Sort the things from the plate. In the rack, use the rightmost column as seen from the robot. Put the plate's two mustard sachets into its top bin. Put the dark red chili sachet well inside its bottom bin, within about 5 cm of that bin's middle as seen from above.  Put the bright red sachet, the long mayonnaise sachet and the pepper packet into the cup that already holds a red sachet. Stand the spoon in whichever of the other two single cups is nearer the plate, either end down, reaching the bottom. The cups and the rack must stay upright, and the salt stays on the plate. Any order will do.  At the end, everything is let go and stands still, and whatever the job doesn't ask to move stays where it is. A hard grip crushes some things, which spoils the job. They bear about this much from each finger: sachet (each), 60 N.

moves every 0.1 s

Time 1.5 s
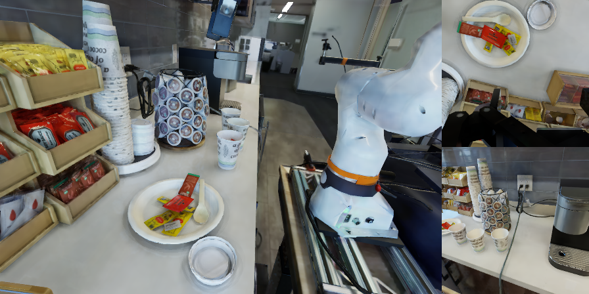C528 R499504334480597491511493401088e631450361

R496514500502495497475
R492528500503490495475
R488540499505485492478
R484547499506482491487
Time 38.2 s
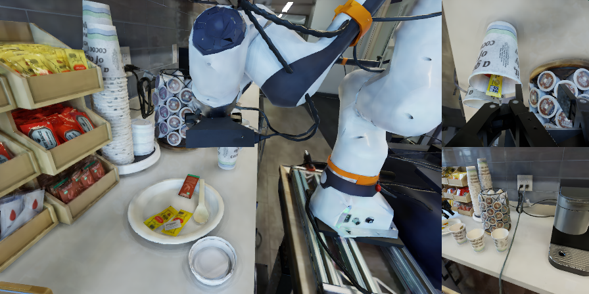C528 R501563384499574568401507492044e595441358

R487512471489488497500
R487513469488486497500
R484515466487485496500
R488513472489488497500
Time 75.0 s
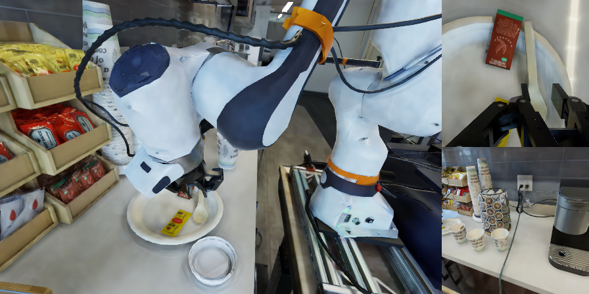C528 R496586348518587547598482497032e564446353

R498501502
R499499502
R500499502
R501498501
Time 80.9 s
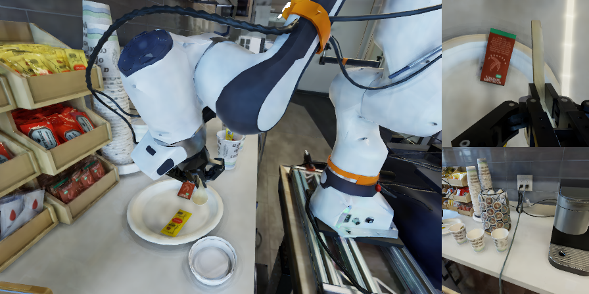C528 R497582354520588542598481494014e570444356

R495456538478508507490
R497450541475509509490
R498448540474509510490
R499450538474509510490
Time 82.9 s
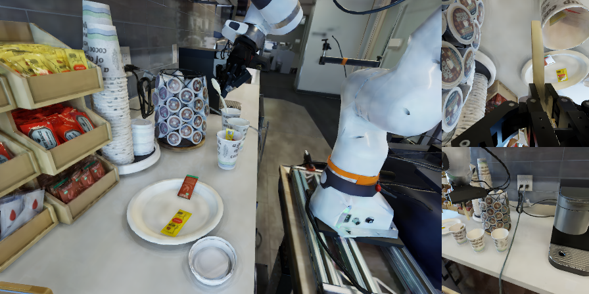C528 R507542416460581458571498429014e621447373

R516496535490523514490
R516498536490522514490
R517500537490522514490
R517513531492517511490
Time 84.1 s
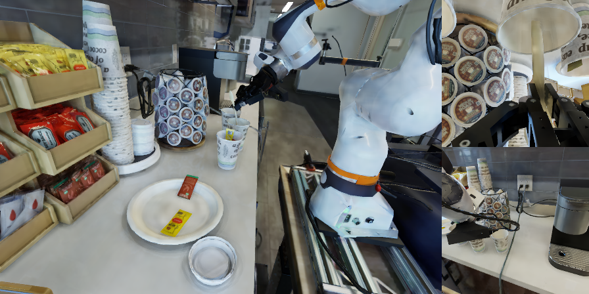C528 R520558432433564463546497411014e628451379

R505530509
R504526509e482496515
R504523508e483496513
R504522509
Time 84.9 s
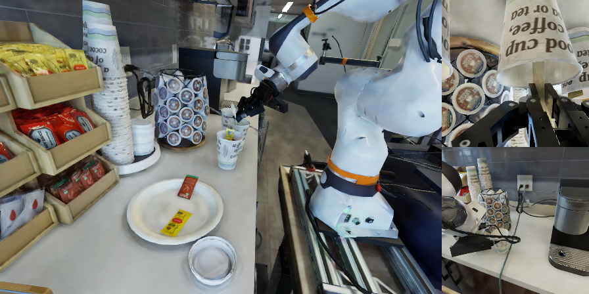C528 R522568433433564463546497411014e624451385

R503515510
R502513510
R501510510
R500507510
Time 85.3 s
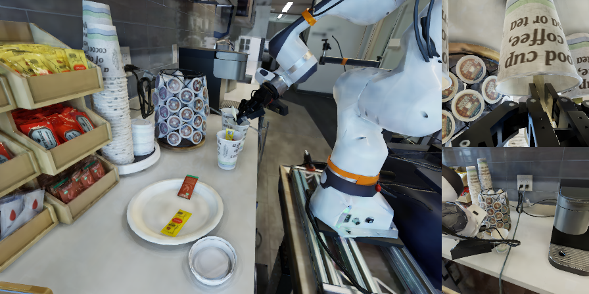C528 R523570433433564463546497411014e623451387

R500506510
R500505510
R500505509
R500505508
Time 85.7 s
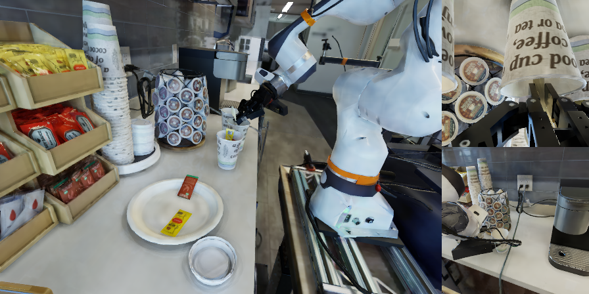C528 R523571435433565464546498411014e623451387

R500503505
R500502502
hold
hold
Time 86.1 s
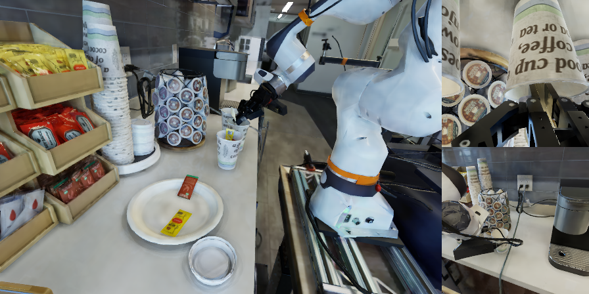C528 R523572436434566464546498411014e621451388

hold
hold
hold
R500499499500501501525
R500499499500501501525
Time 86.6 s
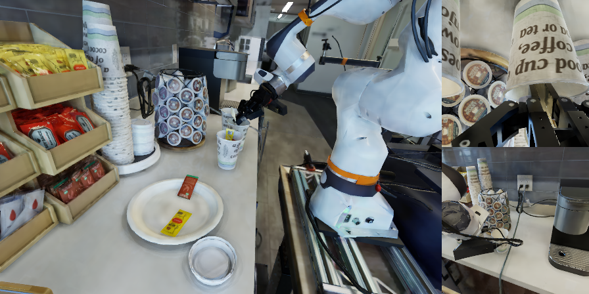C528 R523572436434566465546498411019e621451388

R500499499500500501524
R500499499499500500515
R500499499499500500506
hold
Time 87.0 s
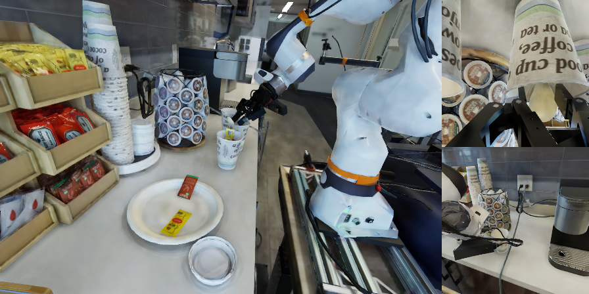C528 R523572436434566465546498411039e621451388

hold
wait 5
R508485502
R515471506
R515453497500498500507
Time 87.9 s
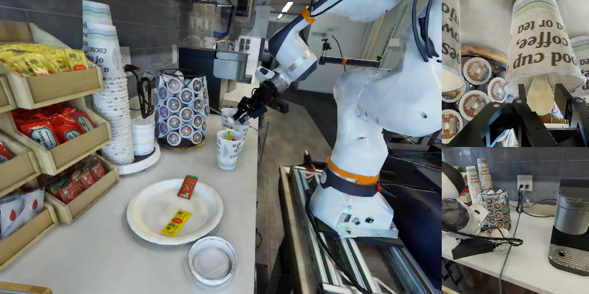C528 R525568436434566464546497411039e623450384

R511441487501496500507
R500439469502493499505
R492441454503491498500
R487459446504491497500
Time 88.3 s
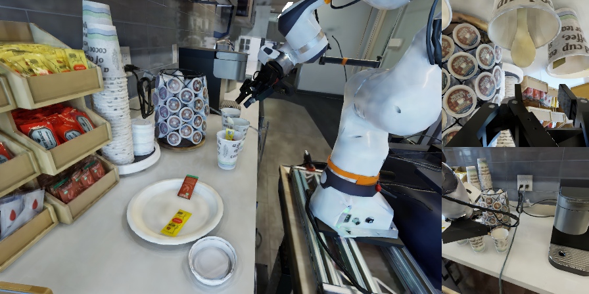C528 R524551429437567461551498414045e630451372

R486476444505491496500
R487490445506491495500
R492498458505494495500
R492507462507494494500
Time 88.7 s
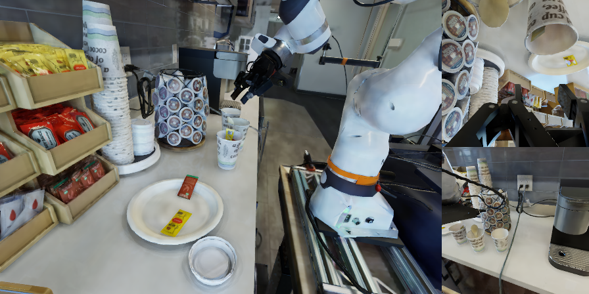C528 R519545415443570458559500419045e635453364

R491513463508494493500
R488518460510494492500
R490516468508495494500
R488519467509495494500
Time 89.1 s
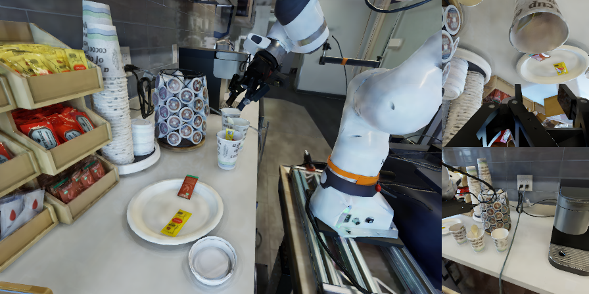C528 R516548404450576459565502424045e636453362

R486521466510494493500
R484524461511493492500
R487521468509495493500
R487523468509495493500
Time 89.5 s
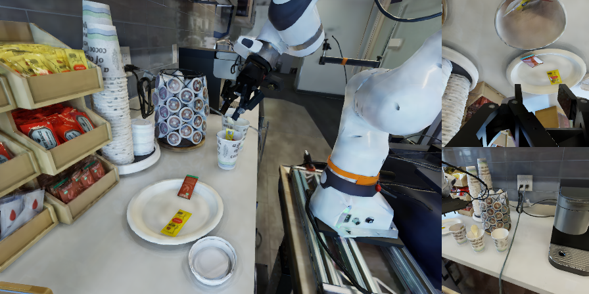C528 R511553394457582462569504428045e634452363

R486525469510494493500
R484529465511493492500
R487526472510494492500
R487528471510494492500
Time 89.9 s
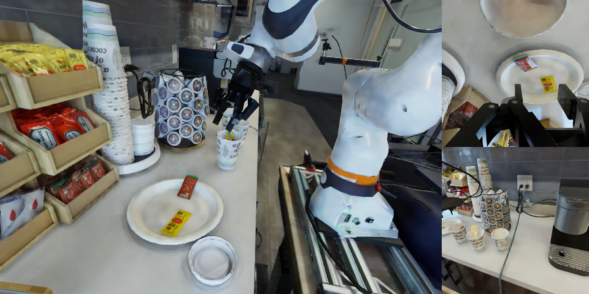C528 R507558384463587467574506433045e630450365

R486529470510494492500
R484531466511493491500
R486527471509494492500
R485528470509494492500
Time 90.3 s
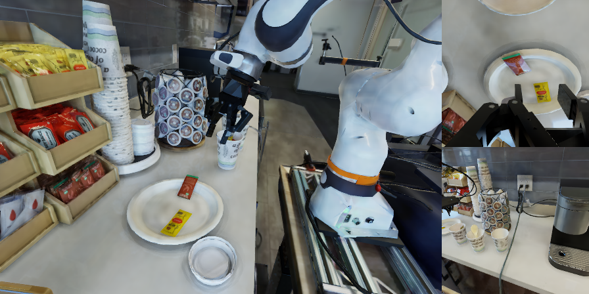C528 R504564375471592472579506439045e622447367

R483528470510494492500
R480529466511493491500
R482525472509494492500
R481526471509493492500
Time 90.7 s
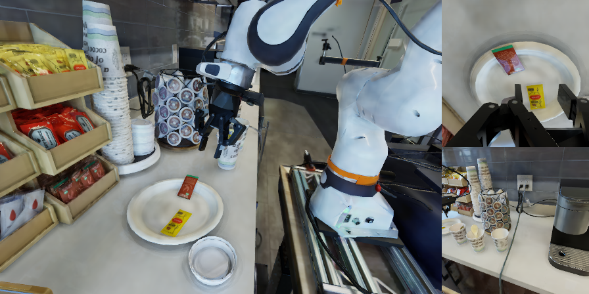C528 R500569365479595478583506444045e611443366

R480528470510493492500
R478530465511492492500
R482527470509494493500
R481528468509493493500
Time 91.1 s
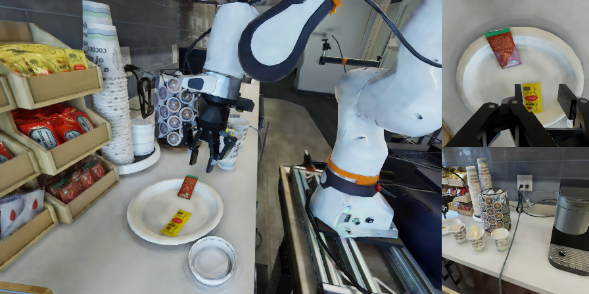C528 R496574356486598485587505450045e598441364

R481529468509493492500
R480529466509493492500
R481528467508494493500
R483526470507495494500
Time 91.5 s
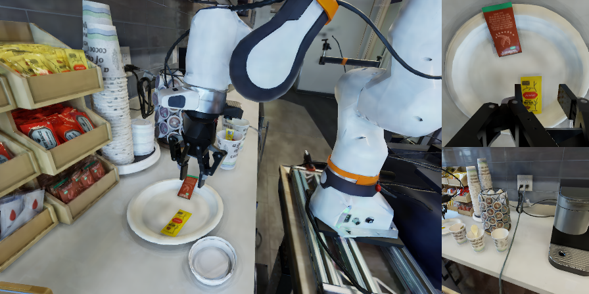C528 R491579348492599492590504456045e587441361

R486524475505495495500
R489521478504496495500
R491518481504496496500
R493516483504497496500
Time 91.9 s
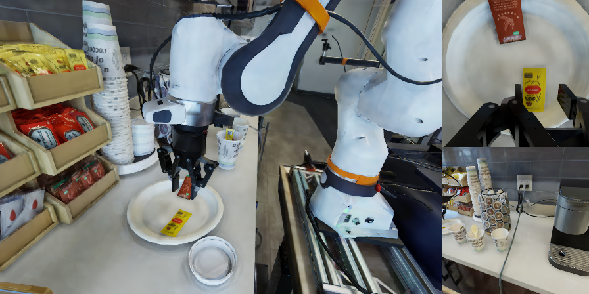C528 R488583343495600496591503459045e579442360

R495514484503497496500
R497514485503498496500
R498513486503498496500
R499513486503497495500
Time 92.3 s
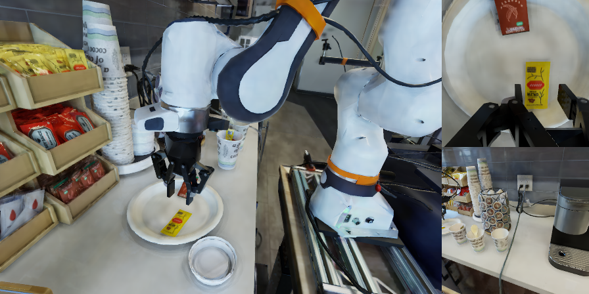C528 R486585341496600498592503460045e575443359

R500512487502498496500
R501510490502498496500
R502509492502499496500
R503508494502499497500
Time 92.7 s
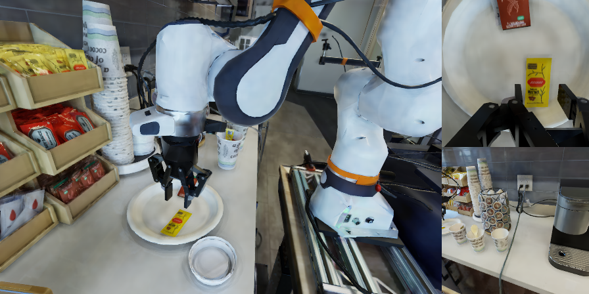C528 R485586340497600499592502461045e573443359

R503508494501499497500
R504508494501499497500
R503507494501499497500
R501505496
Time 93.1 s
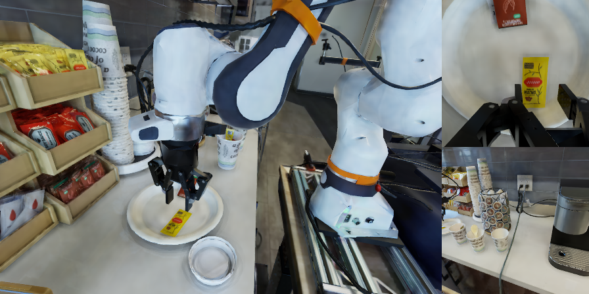C528 R486587338499600500592500462045e571444358

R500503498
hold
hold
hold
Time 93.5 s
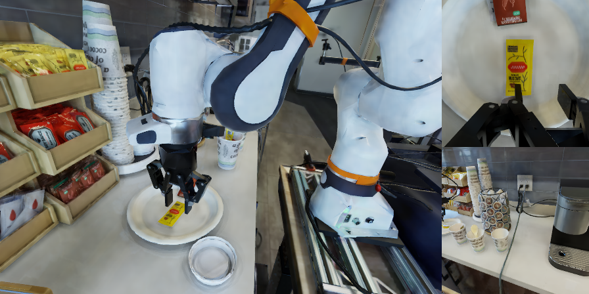C528 R486588338500600500592500462045e570444358

R501498501
R501498501
R501498501
R501498501
R501498501
R501498501
R501498501
R497500510500500500505
R492502519500500501505
R490507523500500501505
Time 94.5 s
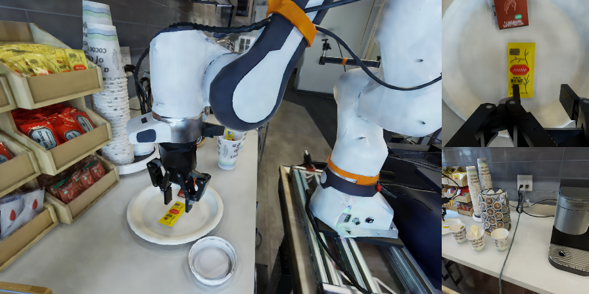C528 R485588340500600500592500461050e570444358

R489512524
R491518517
R492524509
R492526504
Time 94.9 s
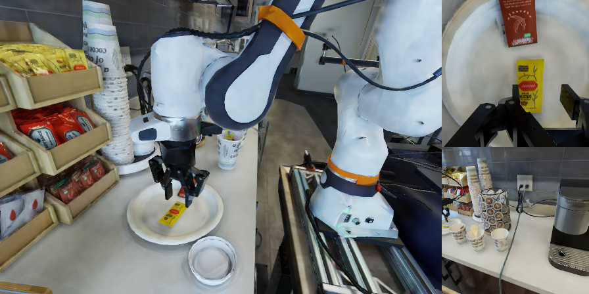C528 R485591344501600501592500460050e568445359

R492527501
R492524501
R492521502
R494517502
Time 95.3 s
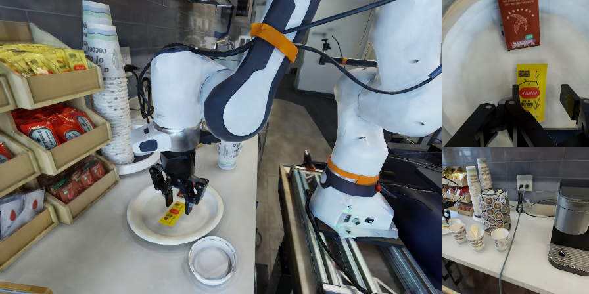C528 R485596344501600501592499461050e563446359

R496515502
R496512502
R495509502
R495508502
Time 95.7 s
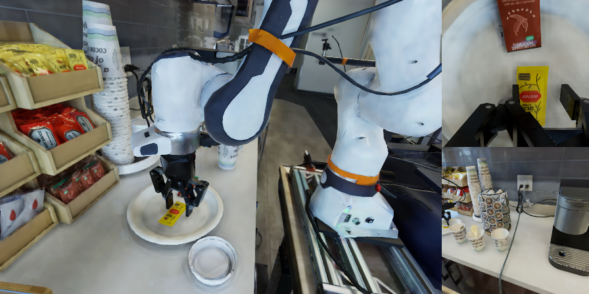C528 R485597345501600500592499461050e562447359

R495507502
R495507502499499502460
R495507502499499502460
R497507501500499501460
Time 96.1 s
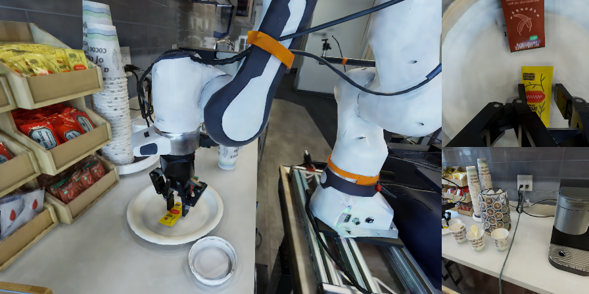C528 R484597345500600500592500461035e561447359

R499506501500499501463
R502506500500499499469
R502506499500499499470
R503507500500500499476
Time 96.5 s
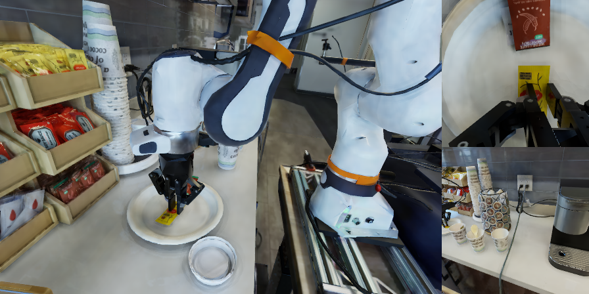C528 R483597345499600500592501461016e561447359

R503508500500500499481
R504508500500500499487
R505507499500500498494
R506507499
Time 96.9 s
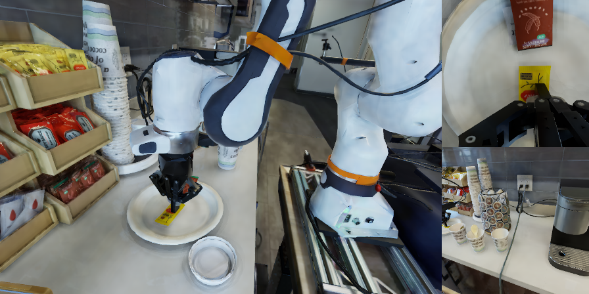C528 R482597345498600500592502461000e561447359

R506507499
R506507499
R506507499
R506507499
R506507499
R506507499
R504500499
R502493498
R502475499
R502457499
R502457498
R502462498
